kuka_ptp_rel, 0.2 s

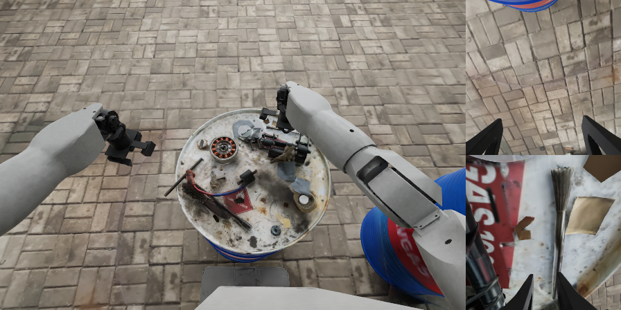R joints -43 -14 53 46 44 -41 71, 685 -147 40, 1 -15 -99, 96 -27 5, 21. L joints 25 60 -46 -89 -26 8 74, 518 416 126, 0 0 -100, -97 22 0, 69. Torso joints -37. Base. Head 0 64. Camera 162 59 837, 45 1 -89, 1 -100 -1

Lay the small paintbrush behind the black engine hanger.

R: PTP_REL {A1 -0.07, A2 -4.78, A3 1.12, A4 10.64, A5 0.35, A6 -0.53, A7 6.59}
R: GRIP(41.2)
L: GRIP(70.5)
SET_base({forward 0.0, left 0.0, turn_left 0.05})
